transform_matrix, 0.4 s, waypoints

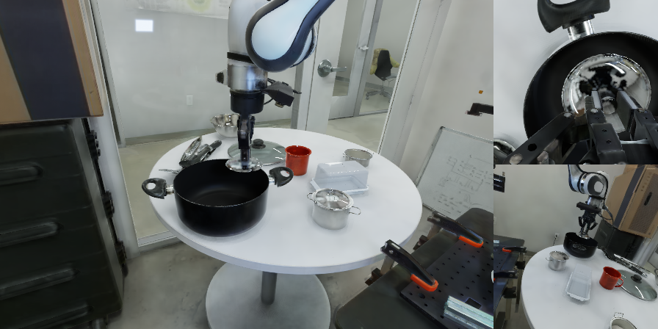R 535 217 169, -2 1 -100, -76 65 2, 18. Camera 39 552 446, 74 -50 -45, -56 -83 2
matrix: -0.646 -0.763 -0.021 0.535 -0.763 0.646 0.006 0.217 0.009 0.020 -1.000 0.169; gripper: 0.018

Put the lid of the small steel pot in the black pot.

matrix: -0.658 -0.753 0.005 0.545 -0.753 0.658 -0.003 0.232 -0.001 -0.006 -1.000 0.082; gripper: 0.000
